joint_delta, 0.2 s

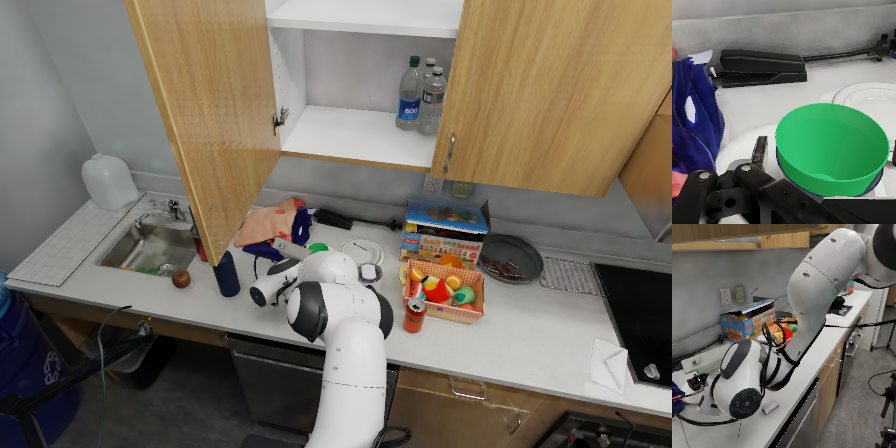R joints 5 60 28 -85 -131 121 -46, 797 264 93, 91 -27 -31, -28 -96 0, 88. Camera -143 -23 1122, 72 16 -67, 22 -98 0

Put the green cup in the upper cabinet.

R500517497532494515491499
